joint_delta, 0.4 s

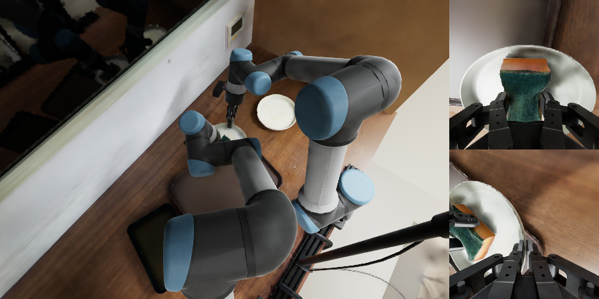R joints -208 -71 110 -111 -74 -50, 504 -287 101, -13 39 -91, 30 -86 -41, 4. L joints -227 -61 103 -141 -109 -126, 477 -177 103, -12 -34 -93, 97 -22 -5, 39. Camera 178 221 1065, 26 -37 -89, -82 -57 0

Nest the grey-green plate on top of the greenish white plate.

R500500500500500500496 L496491515485506497461
